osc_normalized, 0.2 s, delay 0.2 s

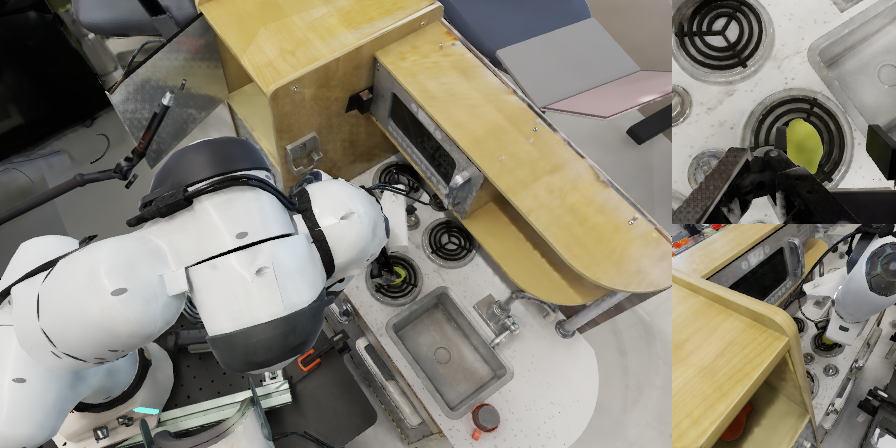R 554 -29 119, 43 -33 -84, -52 -85 7, 60. Camera 231 -318 1149, 23 38 -90, 86 -51 0

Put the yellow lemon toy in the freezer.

[0.003, 0.001, -0.068, 0.000, 0.000, 0.000, -0.39]
